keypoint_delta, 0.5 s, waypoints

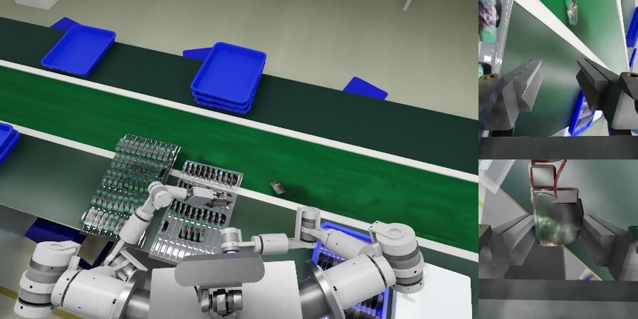R -31 1355 184, 0 100 0, 89 0 46, 46. L -60 1232 466, 76 65 10, 64 -76 8, 38. Camera 1399, 0 87 49, 100 0 0

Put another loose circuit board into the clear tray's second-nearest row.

R538482641412445460399498425 L500500500503497500497503500
